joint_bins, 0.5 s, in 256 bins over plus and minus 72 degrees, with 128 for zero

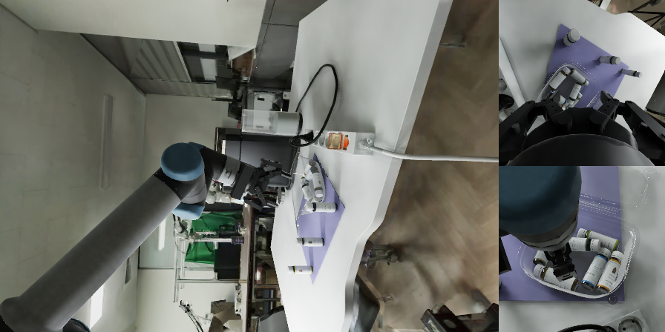R joints -212 -68 104 -114 -72 130, 557 -101 118, 1 37 -93, -27 89 35, 85. Camera -27 -500 283, 87 48 -9, -6 -8 -99

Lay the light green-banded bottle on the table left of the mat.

140 134 128 106 113 91 255
